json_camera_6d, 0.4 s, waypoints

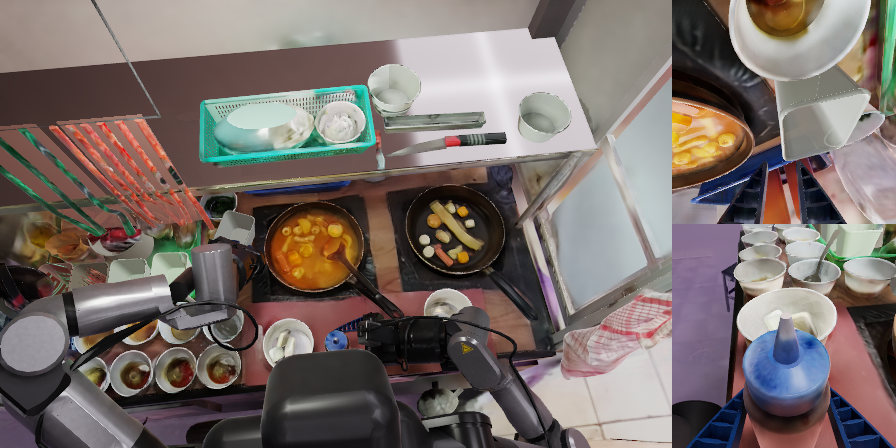R 4 258 994, -88 18 44, 2 -91 41, 54. L -208 47 1048, -3 -15 99, -93 -35 -8, 20. Camera 1089, -2 -41 -91
{"right": {"position": [0.004, 0.258, 0.994], "rotation": [-0.471, -0.371, -0.800, 0.019, -0.911, 0.411], "gripper": 0.054}, "left": {"position": [-0.208, 0.047, 1.048], "rotation": [-0.359, 0.924, 0.134, -0.933, -0.351, -0.082], "gripper": 0.020}}

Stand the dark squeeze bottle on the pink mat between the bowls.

{"right": {"position": [0.004, 0.262, 0.997], "rotation": [-0.472, -0.374, -0.799, 0.012, -0.908, 0.418], "gripper": 0.044}, "left": {"position": [-0.208, 0.048, 1.048], "rotation": [-0.360, 0.923, 0.135, -0.933, -0.351, -0.082], "gripper": 0.021}}
